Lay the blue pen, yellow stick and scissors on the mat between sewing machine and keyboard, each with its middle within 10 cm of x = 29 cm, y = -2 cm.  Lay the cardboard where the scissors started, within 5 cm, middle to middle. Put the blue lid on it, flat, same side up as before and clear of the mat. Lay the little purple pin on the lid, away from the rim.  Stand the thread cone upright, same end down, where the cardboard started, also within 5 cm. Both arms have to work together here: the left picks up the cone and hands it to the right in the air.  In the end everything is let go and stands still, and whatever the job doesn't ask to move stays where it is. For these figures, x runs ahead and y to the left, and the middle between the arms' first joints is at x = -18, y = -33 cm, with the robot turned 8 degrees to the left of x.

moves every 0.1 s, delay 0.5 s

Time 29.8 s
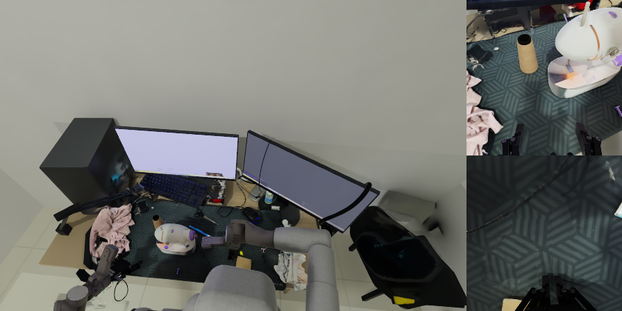C547 R506789348493600500506501600008e582693326 L400761339537559572589499455071e411719216

R534502485499506496500
R524506490500503498500
R516511493500502499500
R509514496e497492502
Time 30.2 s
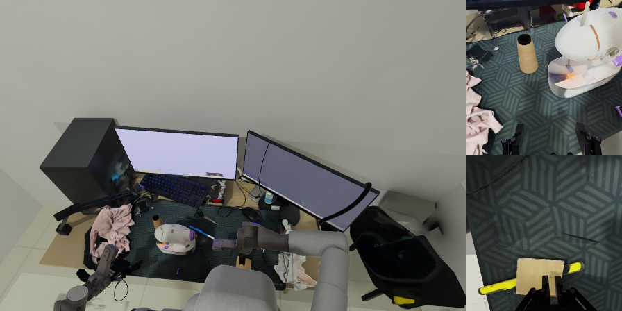C547 R522785341499600500516500599008e594689322 L400761339537559572589499455071e411719216

R505516496e491489506
R506509502
R504503501
hold
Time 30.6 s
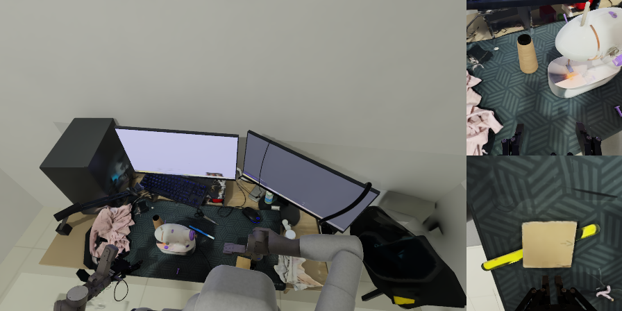C547 R534787336503600499523500597008e601686318 L400761339537559572589499455071e411719216

hold
R497502501
R494503501
R491502501e485492509
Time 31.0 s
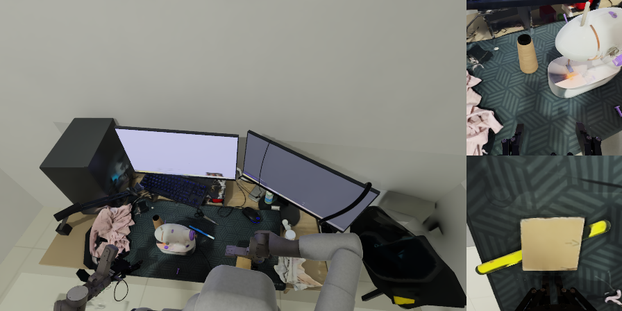C547 R536792335503600499523501597008e600684319 L400761339537559572589499455071e411719216

R489501501e481487511
R490499505
R490498505
R486499506500497499500
R483499507500495500500e473484511
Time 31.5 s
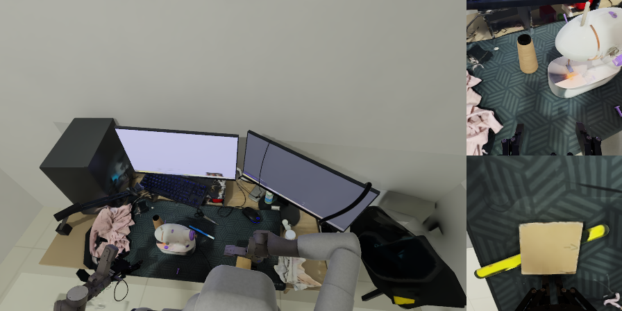C547 R534792335503600499524501597008e598684320 L400761339537559572589499455071e411719216

R480500507500493500500e468481511
R482499511501492498500
R482500509501493499500
R484500507501494500500
